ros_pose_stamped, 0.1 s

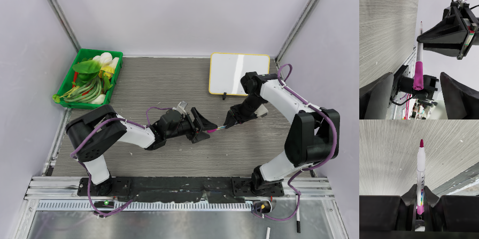R 230 -194 119, -9 22 -97, -93 -37 1, 9. L 201 -112 129, 36 -89 -28, 11 -25 96, 67. Camera -155 20 836, 50 -1 -87, 0 -100 1
right_pose: {position: {x: 0.2303, y: -0.1937, z: 0.1185}, orientation: {x: -0.821, y: 0.558, z: 0.101, w: 0.065}}
right_gripper: {position: 0.0089}
left_pose: {position: {x: 0.2007, y: -0.1116, z: 0.1293}, orientation: {x: 0.784, y: 0.156, z: 0.110, w: 0.591}}
left_gripper: {position: 0.0674}

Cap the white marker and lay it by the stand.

right_pose: {position: {x: 0.2303, y: -0.1937, z: 0.1188}, orientation: {x: -0.821, y: 0.558, z: 0.101, w: 0.065}}
right_gripper: {position: 0.0000}
left_pose: {position: {x: 0.2025, y: -0.1135, z: 0.1318}, orientation: {x: 0.779, y: 0.155, z: 0.112, w: 0.596}}
left_gripper: {position: 0.0666}
